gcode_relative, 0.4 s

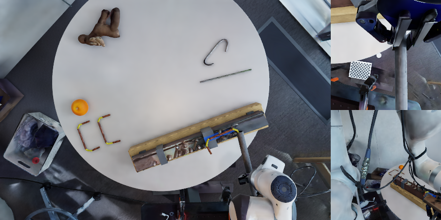R 363 -116 142, -28 -8 -96, 27 -96 0, 27. Camera 757 231 1100, -13 1 -99, 1 -100 -1

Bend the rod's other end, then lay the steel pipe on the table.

G91 G1 X0.2 Y-0.3 Z0.1 A0.0 B0.0 C0.0 S0.0
